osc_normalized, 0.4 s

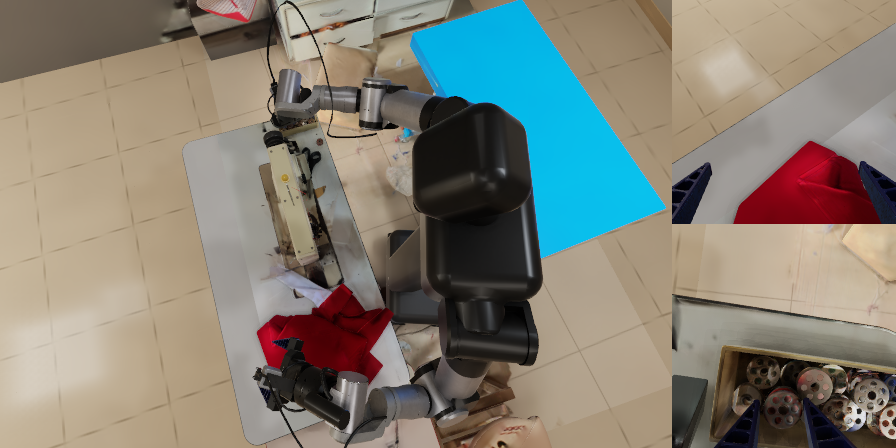R 475 -490 41, 19 -31 -93, -86 -51 0, 32. L 437 330 202, 78 -20 -59, -26 -97 -2, 103. Camera 260 203 1123, 2 -27 -96, -100 -5 0

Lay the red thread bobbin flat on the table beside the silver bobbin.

[0.002, -0.001, -0.001, 0.000, -0.002, 0.000, 1.00, 0.000, 0.000, 0.000, 0.000, 0.000, 0.000, -1.00]
